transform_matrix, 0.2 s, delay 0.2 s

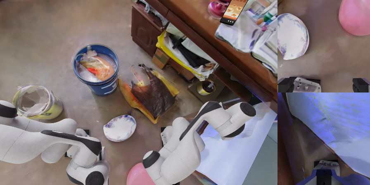R 58 -545 418, -18 -16 -97, -98 4 18, 0. L -147 144 305, 0 0 -100, -100 -10 0, 78. Camera 33 42 1200, 28 -13 -95, -3 -99 12
right matrix: -0.014 -0.983 -0.181 0.058 -0.986 0.044 -0.162 -0.545 0.167 0.176 -0.970 0.418; gripper: 0.000
left matrix: 0.097 -0.995 0.002 -0.147 -0.995 -0.097 -0.002 0.144 0.002 -0.001 -1.000 0.305; gripper: 0.078

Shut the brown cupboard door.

right matrix: 0.043 -0.991 -0.127 0.102 -0.979 -0.017 -0.202 -0.531 0.198 0.133 -0.971 0.406
left matrix: 0.098 -0.995 0.002 -0.147 -0.995 -0.098 -0.001 0.144 0.001 -0.002 -1.000 0.305
